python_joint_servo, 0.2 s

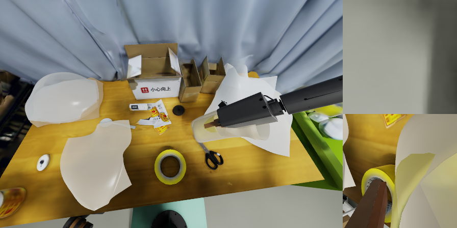R joints 78 63 116 117 18 14 -34, 496 -127 159, 3 65 -76, 19 -75 -63, 9. L joints -84 -90 106 -102 20 46 -22, 209 414 -422, 11 1 -99, -1 -100 -1, 72. Base. Camera 375 -2 472, 46 -2 -89, -1 -100 1
right.servo_j([1.368, 1.107, 2.032, 2.038, 0.315, 0.237, -0.596])
right.gripper.move(0.009)
left.servo_j([-1.458, -1.574, 1.845, -1.780, 0.342, 0.804, -0.376])
left.gripper.move(0.072)
base.move(0.000, 0.000, 0.000)

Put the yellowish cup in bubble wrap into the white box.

right.servo_j([1.560, 1.341, 1.980, 1.857, 0.356, 0.470, -0.412])
right.gripper.move(0.000)
